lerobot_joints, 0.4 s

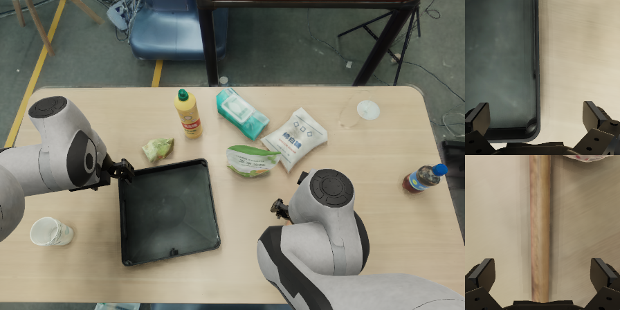R joints 17 -3 -6 -157 -1 154 -10, 389 -175 100, -1 -1 -100, -39 -92 1, 85. L joints -6 13 17 -135 -5 138 134, 458 337 93, -17 -3 -99, -26 96 2, 85. Camera 246 -32 893, 38 5 -93, 8 -100 -2
{"right_j1.pos": 17.4, "right_j2.pos": -2.7, "right_j3.pos": -6.5, "right_j4.pos": -156.7, "right_j5.pos": -1.3, "right_j6.pos": 153.7, "right_j7.pos": -10.2, "right_grip.pos": 100, "left_j1.pos": -6.2, "left_j2.pos": 12.7, "left_j3.pos": 16.8, "left_j4.pos": -135.4, "left_j5.pos": -5.1, "left_j6.pos": 137.6, "left_j7.pos": 134.0, "left_grip.pos": 100}

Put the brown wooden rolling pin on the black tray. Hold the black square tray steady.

{"right_j1.pos": 17.4, "right_j2.pos": -3.3, "right_j3.pos": -6.5, "right_j4.pos": -157.0, "right_j5.pos": -1.0, "right_j6.pos": 153.7, "right_j7.pos": -10.4, "right_grip.pos": 100, "left_j1.pos": -5.2, "left_j2.pos": 14.5, "left_j3.pos": 16.0, "left_j4.pos": -134.3, "left_j5.pos": -7.2, "left_j6.pos": 137.9, "left_j7.pos": 136.0, "left_grip.pos": 100}
